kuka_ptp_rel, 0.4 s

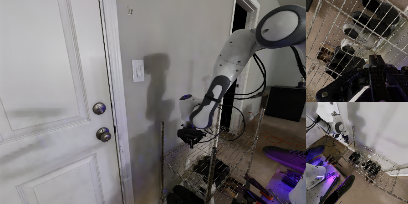R joints 20 22 -11 -135 -17 154 80, 490 43 46, -1 -23 -97, 82 56 -14, 5. Camera 70 629 533, 79 -55 -27, -58 -82 -3

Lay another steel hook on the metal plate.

PTP_REL {A1 -11.53, A2 -6.12, A3 5.20, A4 -5.65, A5 11.94, A6 -1.96, A7 -25.26}
GRIP(0.5)
